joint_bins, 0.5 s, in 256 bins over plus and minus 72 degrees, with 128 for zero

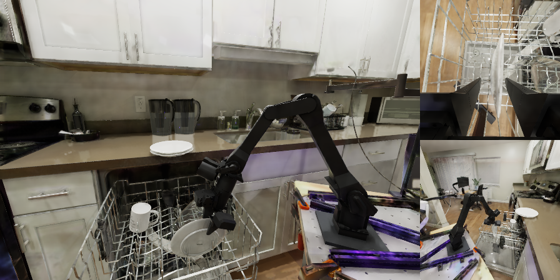R joints 6 121 61 -9 -15 -34, 405 84 -165, 32 29 -90, 68 -73 0, 45. Camera 212 530 247, 37 -90 -23, -93 -38 0

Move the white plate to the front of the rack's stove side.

128 128 128 128 128 127 0
